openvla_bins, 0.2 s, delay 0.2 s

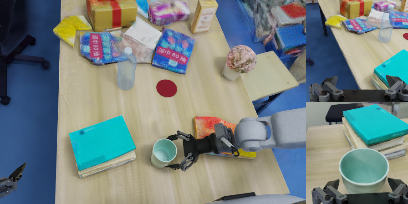R 36 180 843, -89 26 37, -5 -87 50, 90. L -348 137 582, 13 -36 92, 97 25 -4, 90. Camera 872, 14 -50 -85

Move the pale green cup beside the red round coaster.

128 128 128 128 128 128 164 128 128 128 128 128 128 255
